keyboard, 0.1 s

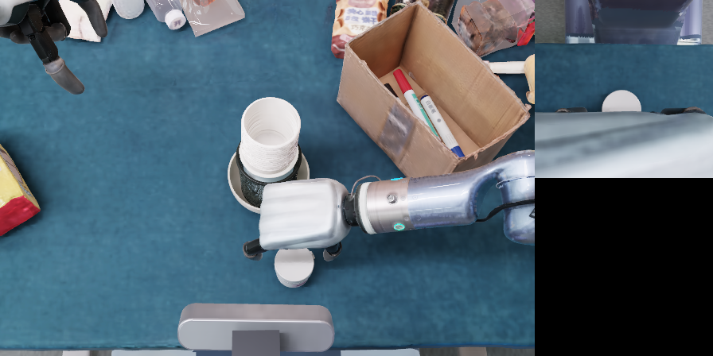R 39 768 245, 0 96 -27, -100 0 -1, 80, tips -18 81 132, -31 150 144, -34 76 91, -46 75 79, -60 76 58. L -202 576 417, 63 74 -25, 10 24 97, 86, tips 6 77 133, 18 154 138, 25 79 87, 42 76 78, 55 79 64. Camera 859, 1 91 42, 100 -1 0

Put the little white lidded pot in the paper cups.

R> f3 s1 x2 L> z6
